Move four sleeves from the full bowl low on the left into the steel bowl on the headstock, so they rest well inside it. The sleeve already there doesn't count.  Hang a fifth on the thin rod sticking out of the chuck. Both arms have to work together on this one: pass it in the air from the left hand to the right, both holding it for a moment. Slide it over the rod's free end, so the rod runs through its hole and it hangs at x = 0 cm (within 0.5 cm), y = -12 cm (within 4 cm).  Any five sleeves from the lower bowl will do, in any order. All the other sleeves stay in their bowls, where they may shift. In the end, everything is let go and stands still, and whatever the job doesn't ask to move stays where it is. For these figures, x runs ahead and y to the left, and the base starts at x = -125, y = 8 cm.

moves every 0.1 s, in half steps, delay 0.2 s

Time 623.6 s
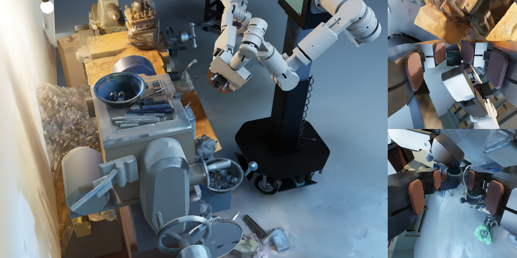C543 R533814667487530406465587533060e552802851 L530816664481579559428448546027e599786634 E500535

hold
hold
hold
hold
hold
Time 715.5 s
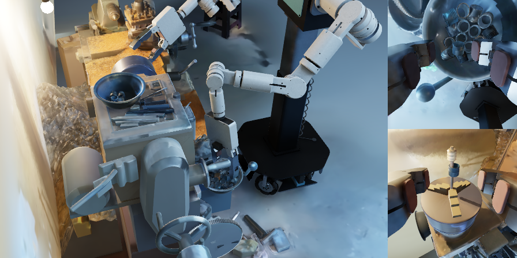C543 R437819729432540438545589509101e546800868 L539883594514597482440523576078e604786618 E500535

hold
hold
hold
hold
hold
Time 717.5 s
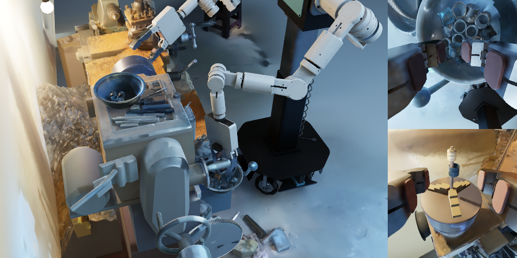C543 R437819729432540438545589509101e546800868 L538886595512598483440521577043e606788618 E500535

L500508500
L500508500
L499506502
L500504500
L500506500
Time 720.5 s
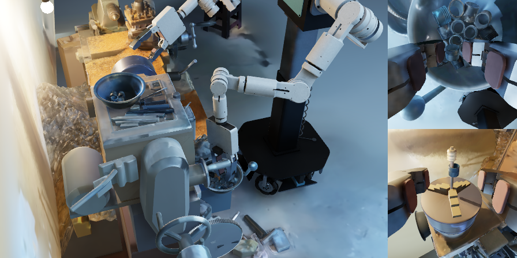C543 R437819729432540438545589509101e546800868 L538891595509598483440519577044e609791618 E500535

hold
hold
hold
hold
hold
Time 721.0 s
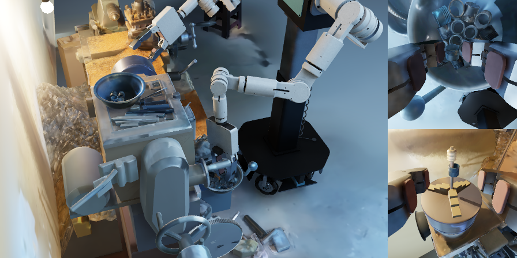C543 R437819729432540438545589509101e546800868 L538891595509598483440519577041e609791618 E500535

hold
hold
hold
hold
hold
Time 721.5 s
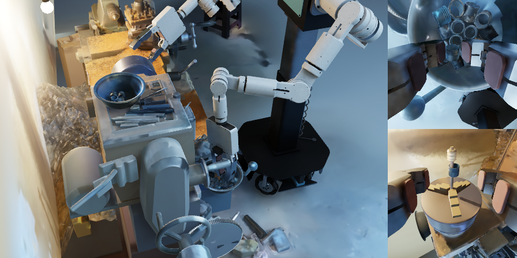C543 R437819729432540438545589509101e546800868 L538891595509598483440519577041e609791618 E500535

hold
hold
hold
hold
hold
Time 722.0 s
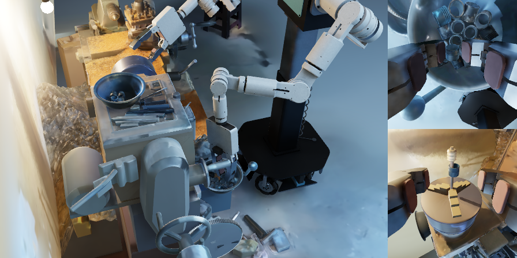C543 R437819729432540438545589509101e546800868 L538891595509598483440519577045e609791618 E500535

hold
hold
hold
hold
hold
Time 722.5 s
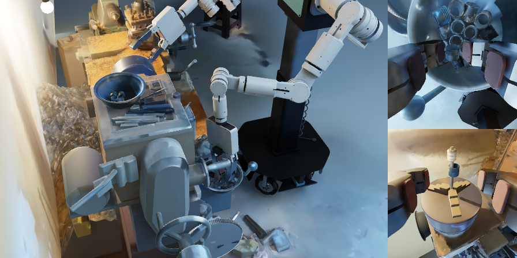C543 R437819729432540438545589509101e546800868 L538891595509598483440519577045e609791618 E500535

hold
hold
hold
hold
hold
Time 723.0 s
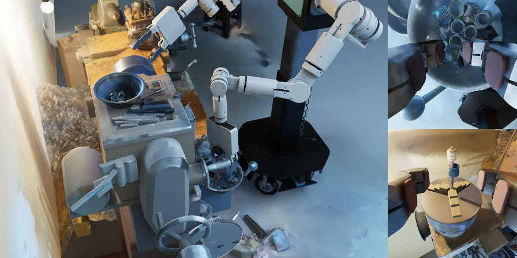C543 R437819729432540438545589509101e546800868 L538891595509598483440519577043e609791618 E500535

hold
hold
hold
hold
hold
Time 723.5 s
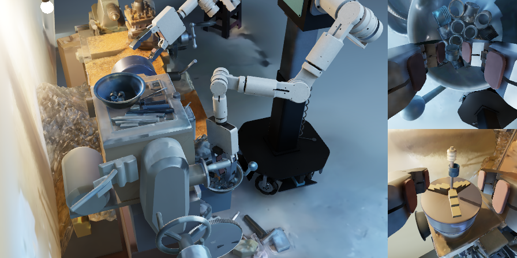C543 R437819729432540438545589509101e546800868 L538891595509598483440519577042e609791618 E500535

hold
hold
hold
hold
hold
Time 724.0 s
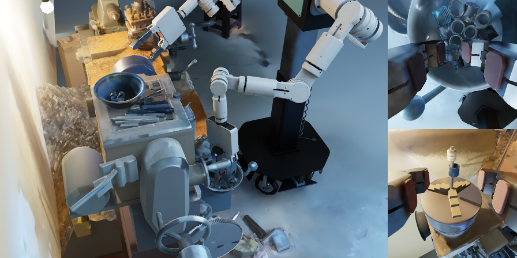C543 R437819729432540438545589509101e546800868 L538891595509598483440519577043e609791618 E500535

hold
hold
hold
hold
hold
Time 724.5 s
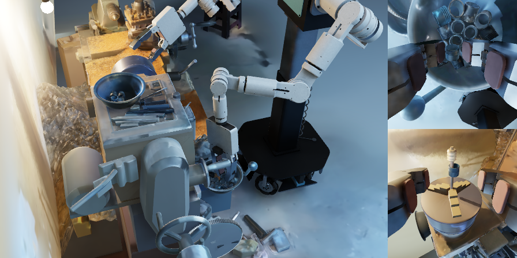C543 R437819729432540438545589509101e546800868 L538891595509598483440519577044e609791618 E500535

hold
L499500502502500501505
hold
hold
hold
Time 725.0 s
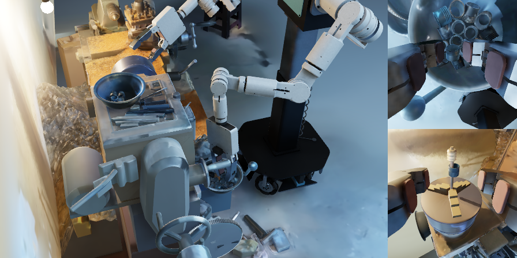C543 R437819729432540438545589509101e546800868 L538891594509598483439519577044e609791618 E500535

L501504498
L501506496
L504508495
L502506499
L501504498
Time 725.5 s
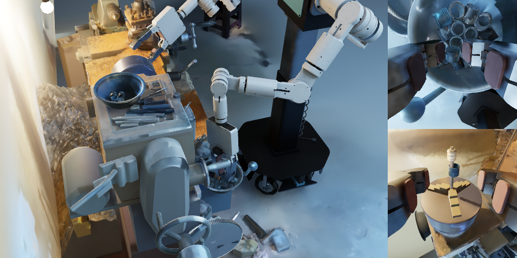C543 R437819729432540438545589509101e546800868 L537891594509598483439519577041e609791618 E500535

L501506498
L501506498
L501506498
L502504499
L502504501
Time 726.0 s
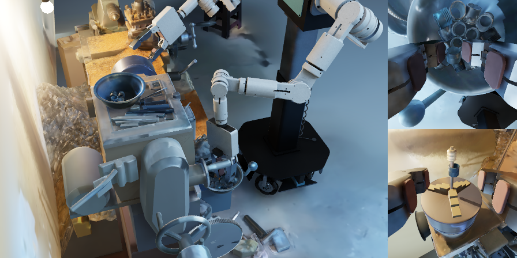C543 R437819729432540438545589509101e546800868 L537893593509598483439519577045e610791618 E500535

L500504500
L500506500
L500504500
L502504501
L502506501
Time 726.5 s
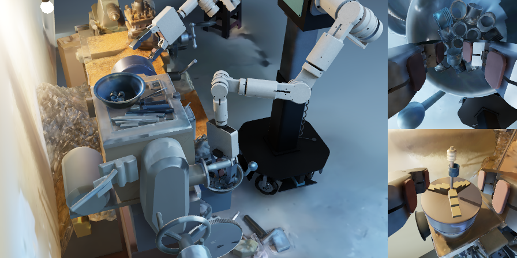C543 R437819729432540438545589509101e546800868 L537894593509598483439519577045e610792618 E500535

L500506500
L500504500
L500504500
L500506500
hold
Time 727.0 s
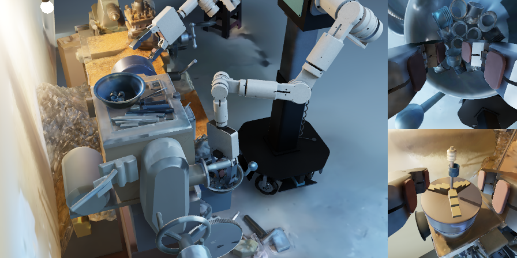C543 R437819729432540438545589509101e546800868 L538895593509598483439519577042e610792618 E500535

hold
hold
hold
hold
hold
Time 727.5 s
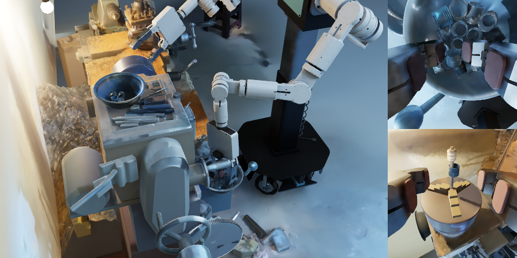C543 R437819729432540438545589509101e546800868 L538895593509598483439519577044e610792618 E500535

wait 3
L501500502
L503500503
L503500503
L503500505
L503502505
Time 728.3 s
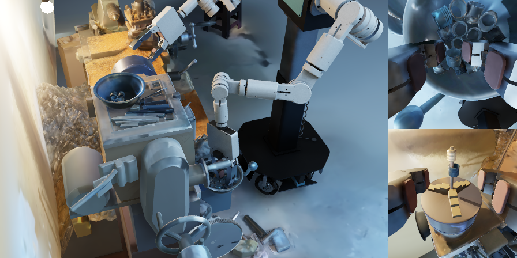C543 R437819729432540438545589509101e546800868 L538895593509598483439519577044e610792618 E500535

L503502505
hold
hold
hold
hold
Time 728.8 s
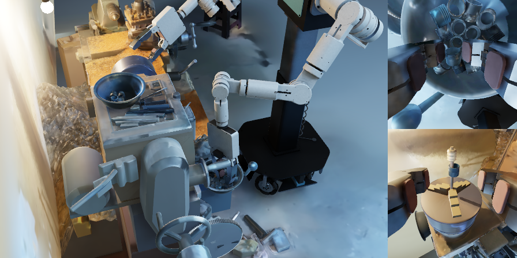C543 R437819729432540438545589509101e546800868 L538895594508598483440518577043e611793618 E500535

L502502501500500500484
L501504498500500500484
hold
hold
hold
hold
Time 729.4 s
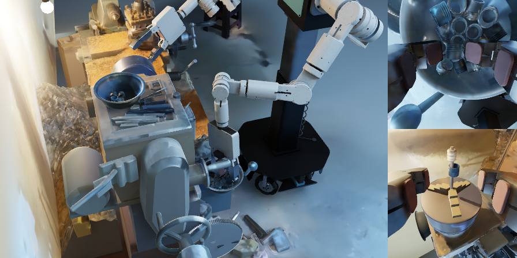C543 R437819729432540438545589509101e546800868 L539896594509598483439519577029e611793618 E500535

L500500500500500500507
hold
hold
L500500500498500499506
hold
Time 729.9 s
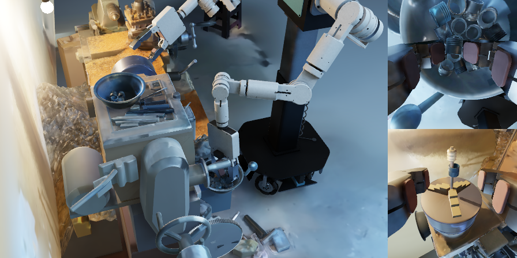C543 R437819729432540438545589509101e546800868 L539896594509598483439519577028e611793618 E500535

hold
hold
hold
hold
hold
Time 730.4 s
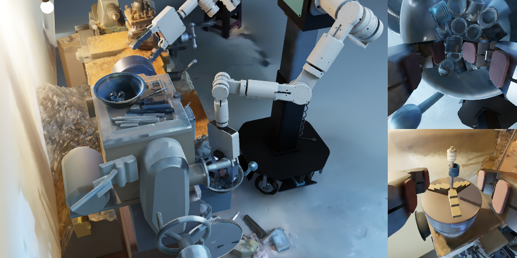C543 R437819729432540438545589509101e546800868 L539896594509598483439519577027e611793618 E500535

hold
hold
hold
hold
hold
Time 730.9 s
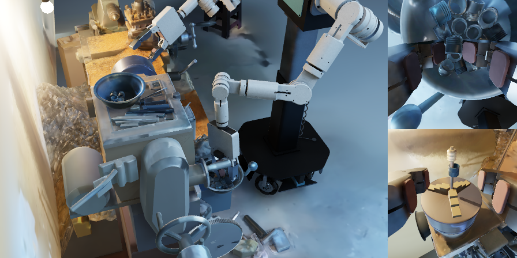C543 R437819729432540438545589509101e546800868 L539896594509598483439519577028e611793618 E500535

hold
hold
hold
hold
hold
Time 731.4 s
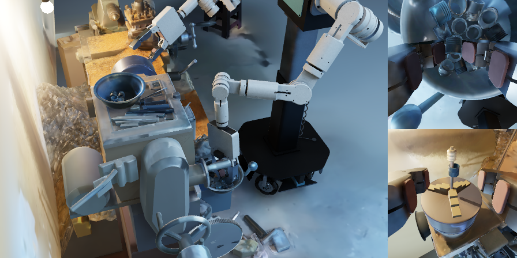C543 R437819729432540438545589509101e546800868 L539896594509598483439519577027e611793618 E500535

hold
hold
hold
hold
hold
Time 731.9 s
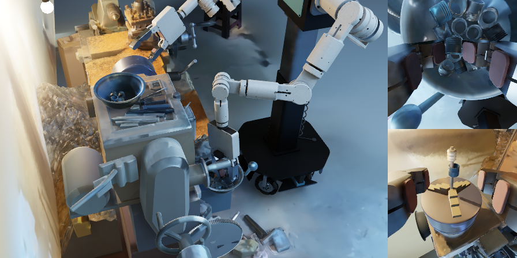C543 R437819729432540438545589509101e546800868 L539896594509598483439519577027e611793618 E500535

hold
hold
hold
hold
hold
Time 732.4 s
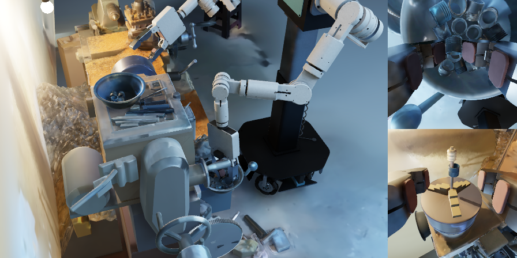C543 R437819729432540438545589509101e546800868 L539896594509598483439519577027e611793618 E500535

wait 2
L500492500
L502484501
L502476501
L499474502
L500480500
L500480500
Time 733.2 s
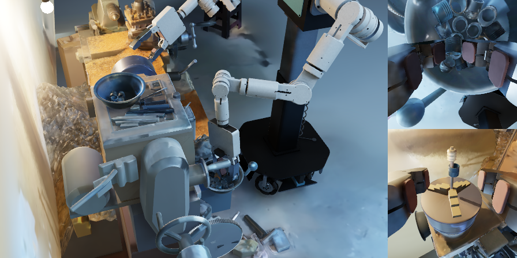C543 R437819730432540438545589509101e546800868 L540893594510598483440520577027e611793618 E500535

L501476502
L499480502
L500480500
L500474500
L499480502
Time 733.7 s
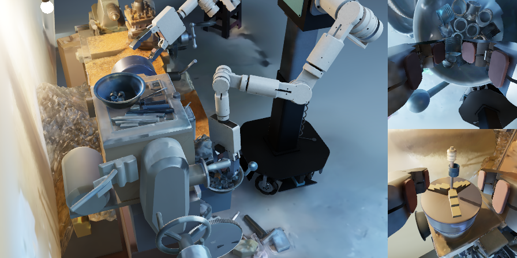C543 R437819730432540438545589509101e546800869 L540888595510598483440520577027e611792617 E500535

L499492502
hold
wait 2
L475470505501506504500e492488498
L415386518499520516500e471458493
L357280537497540530500e448422491
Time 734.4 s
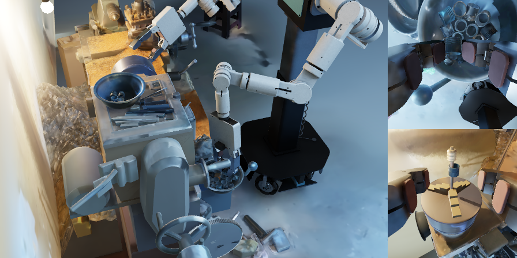C543 R437819729432540438545589509101e546800869 L539883595509598483440519578027e609790616 E500535

L336190553490558539500e434388491
L404304534493534525500e460426494
L423280542486538527500e462416495
L429192562475558534500e455380497
L455292539484536525500e471416498
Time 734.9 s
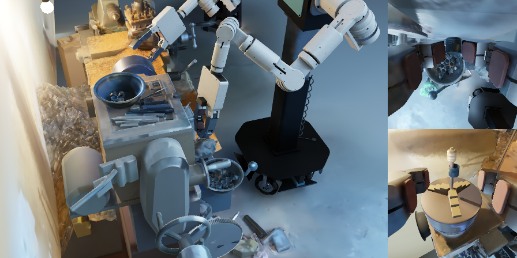C543 R437819730432540438545589509101e547800869 L510829605479596480467513594027e599771614 E500535

L479320536481530522500e482424499
L495296544474538524500e481414501
L499342533480526519500e489432501
L500440513491510508500e496472501
L499488502
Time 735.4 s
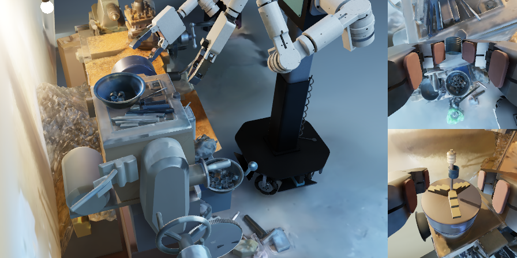C543 R437819731432540439545589509101e547800869 L501771617449583475499528596027e591749614 E500535

hold
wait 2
L491500502502500501500e499498502
L471500506505498504500e496500507
L443500510510494507500e492502512
L415500513514494510500e488502519
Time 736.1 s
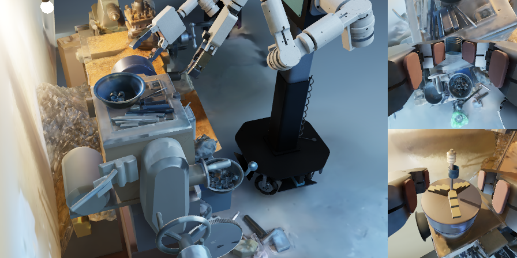C543 R437819731432540439545589509101e547800869 L499767618446581476500529596027e590746615 E500535

L393500510517492513500e487504523
L377504506518490516500e486506527
L369508499518488518500e485508531
L367512492515488519500e484506533
L366518481511488518500e483506535
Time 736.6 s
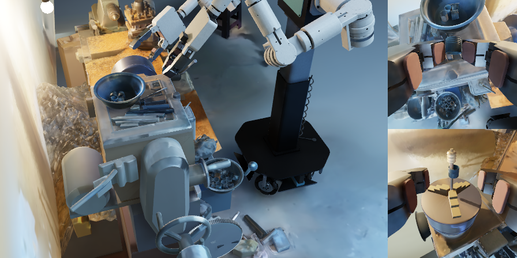C543 R437819730432540439545589509101e547800869 L473767620438577482490515598027e588747620 E500535

L372528475510490515500e484504539
L383532474508492515500e485504537
L396544471506492514500e487506536
L409548477503492511500e488506534
L425546484502494509500e488502532
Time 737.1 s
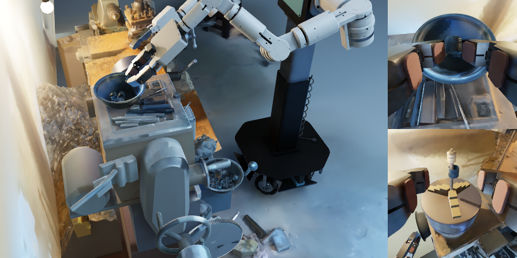C543 R437820730432540439545589509101e547800869 L438773614428567483479502598027e584748630 E500535

L441546489500498508500e492506527
L454540495498500506500e494506521
L470536495499500504500e495502517
L482520499e497502510
L494508500e499498504
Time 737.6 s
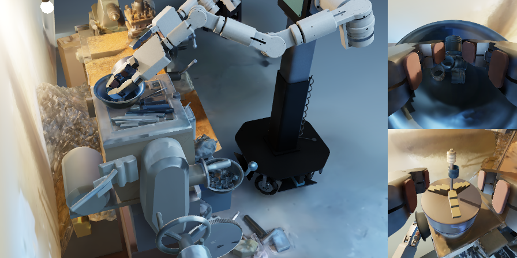C543 R437820731432540439545589509101e547800869 L421784610423561481476500597027e581749637 E500535

hold
hold
hold
hold
L502490501500500500540
L504482501500500500540
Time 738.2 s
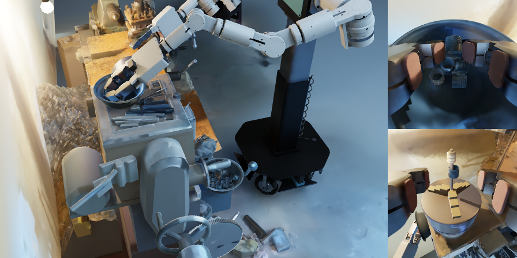C543 R437820731432540439545589509101e547800869 L419786610422560481476501597027e581749638 E500535

L506476502500500500524
L508472502500500500512
L510472503
L510472503
L506482502
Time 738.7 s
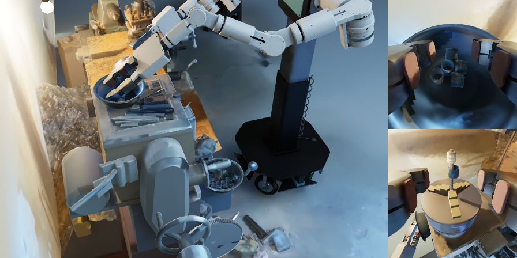C543 R437820731432540439545589509101e547800869 L421781611423561481476500597076e581748638 E500535

L506482502
L510478503
L510470503
L506478502
L506484502
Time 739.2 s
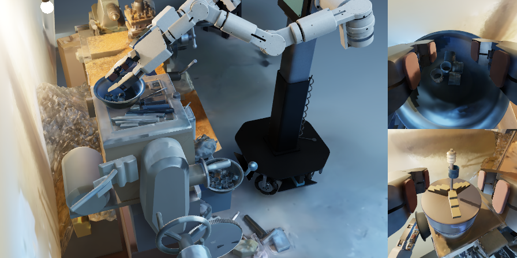C543 R437820731432540439545589509101e547800869 L423776612423561481476500597078e581747637 E500535

L506488502
L502492501
Le503498490
hold
hold
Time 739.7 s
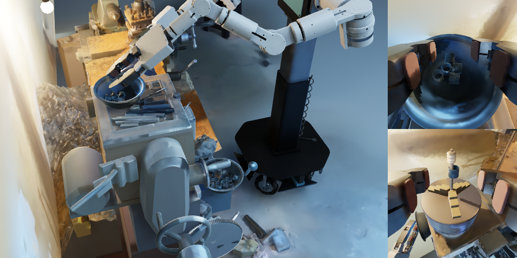C543 R437820731432540439545589509101e547800869 L424773613423561481477500597076e581746637 E500535

hold
hold
hold
hold
hold
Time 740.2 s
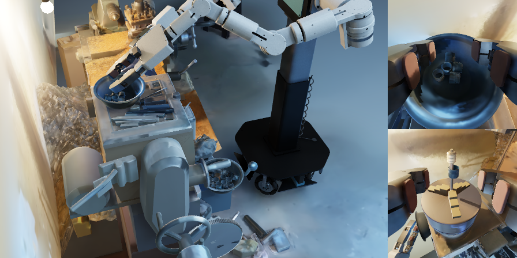C543 R437820731432540439545589509101e547800869 L424773612423561481476500597077e581746636 E500535

hold
hold
hold
hold
hold
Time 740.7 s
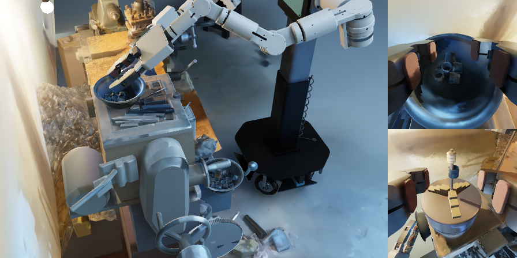C543 R437820731432540439545589509101e547800869 L424773612423561481476500597079e581746636 E500535

hold
hold
hold
hold
hold
